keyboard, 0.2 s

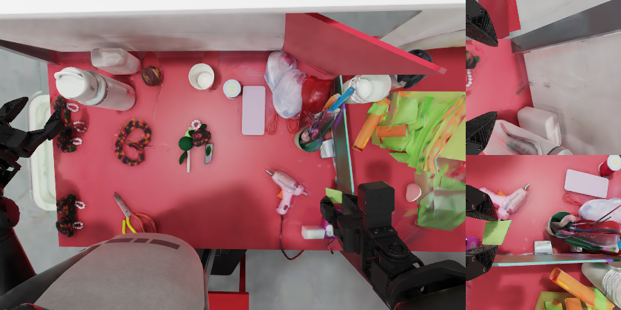R 220 657 -168, -4 97 23, 99 0 14, 35. L -537 723 76, 21 58 78, 97 0 -26, 92. Camera 848, -4 99 -10, 100 4 0

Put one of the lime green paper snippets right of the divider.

R> d26 r2 s11 i2 x35
